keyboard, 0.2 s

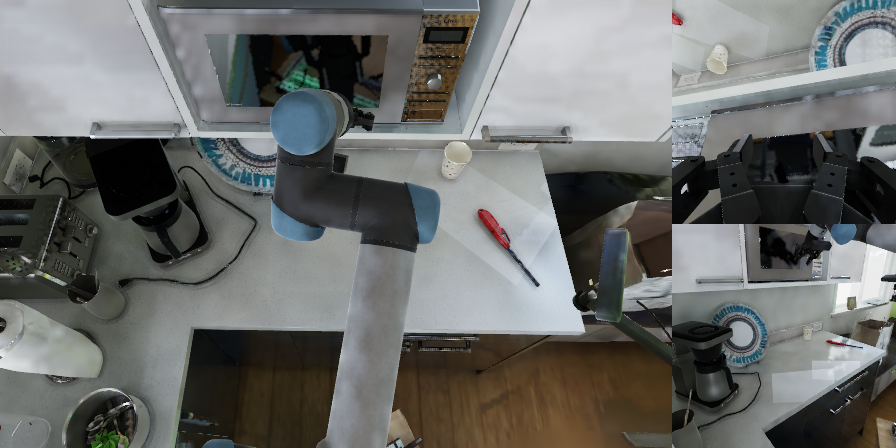R 12 606 540, 18 71 68, -97 0 26, 54. Camera 1220, 0 89 46, 100 0 0

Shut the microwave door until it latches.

> r1 s5 z31
